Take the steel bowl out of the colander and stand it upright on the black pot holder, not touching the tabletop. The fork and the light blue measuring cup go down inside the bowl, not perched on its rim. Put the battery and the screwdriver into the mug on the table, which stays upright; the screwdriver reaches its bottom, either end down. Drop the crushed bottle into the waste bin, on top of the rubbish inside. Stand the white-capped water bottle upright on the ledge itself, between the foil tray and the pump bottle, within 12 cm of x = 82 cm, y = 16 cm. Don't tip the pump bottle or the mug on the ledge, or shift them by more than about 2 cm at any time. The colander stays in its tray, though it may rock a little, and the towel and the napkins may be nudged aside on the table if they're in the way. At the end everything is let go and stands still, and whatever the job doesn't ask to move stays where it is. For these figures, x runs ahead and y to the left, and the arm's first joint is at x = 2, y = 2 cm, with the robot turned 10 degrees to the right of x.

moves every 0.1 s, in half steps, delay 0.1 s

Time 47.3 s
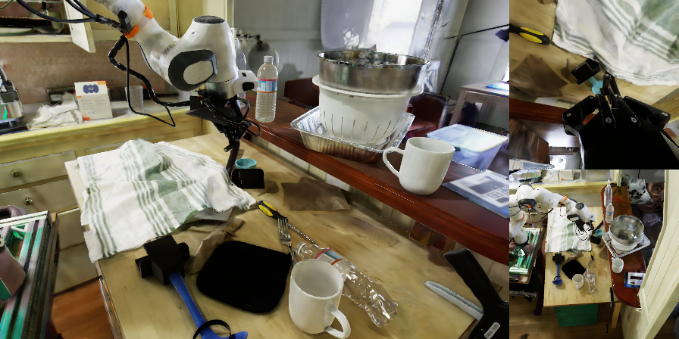C526 R492586452515595529416497554013e407466366

R526484394500552500490
R527484396500552500490
R526486397499552498490
R526486397499552498490
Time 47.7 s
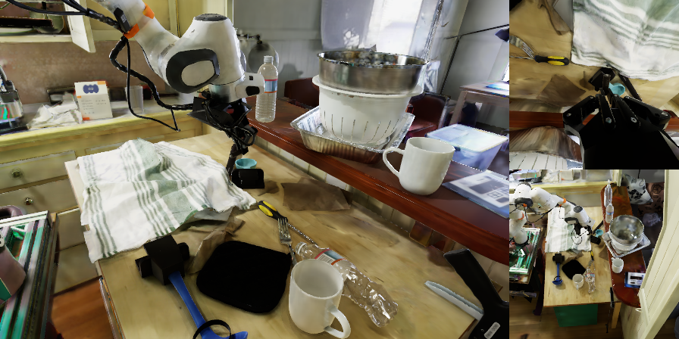C526 R498585438520595525431496572013e404464364

R525488395497550499490
R525488395497550499490
R524488394496550498490
R522488395497550499490
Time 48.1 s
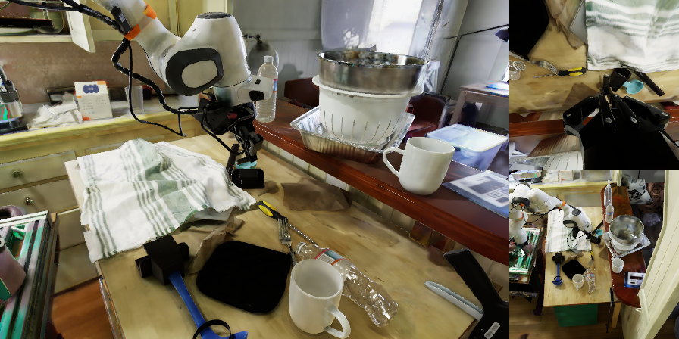C526 R505584424524595519449495586013e403463361

R520488396497550499490
R518488397497550499490
R517490395496550500490
R515490394496550500490
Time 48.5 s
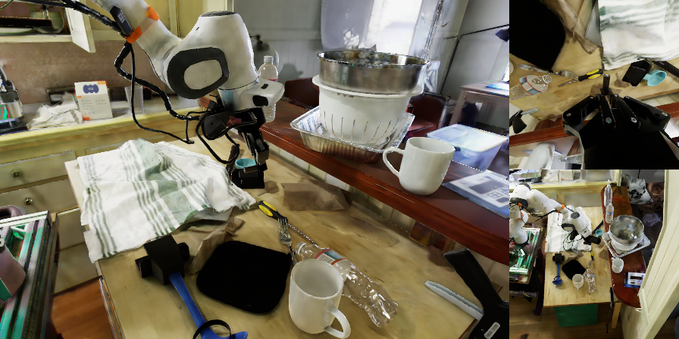C526 R511583411527595513470495595013e402463359

R515490394497550502490
R513490395497550502490
R513490395496550505490
R513490395496550505490
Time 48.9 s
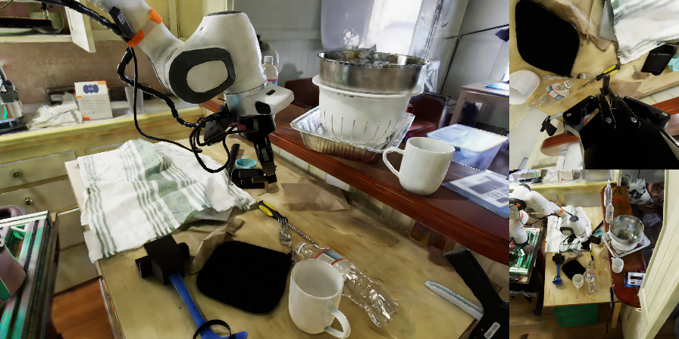C526 R516583396530595507492495600013e403463357

R517488398496550505490
R518488399497550502490
R519490398497550502490
R520492400496550505490
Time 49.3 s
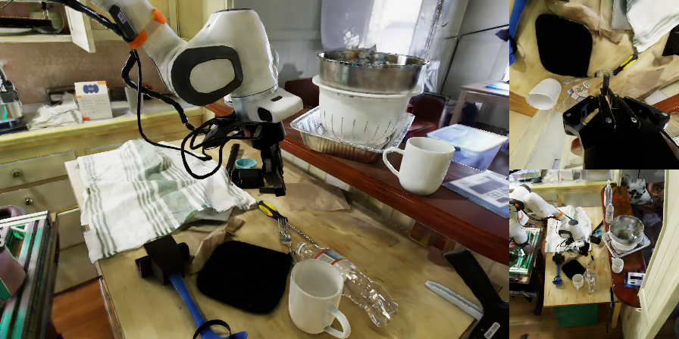C526 R520583382529596500515495599013e403463355

R520496400496550505490
R524498403496550505490
R524502403498548504490
R526504402498548504490
